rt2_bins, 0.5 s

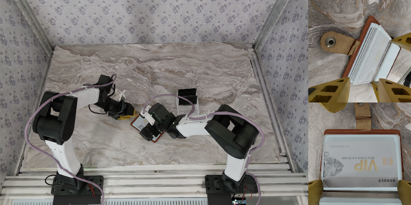R 262 18 19, 39 48 -79, 78 -62 1, 84. L 292 103 47, -9 -69 -72, -7 -71 70, 29. Camera -166 -7 970, 50 0 -87, 0 -100 -1

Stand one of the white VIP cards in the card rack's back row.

0 128 128 127 129 127 128 33 128 128 128 128 128 128 178
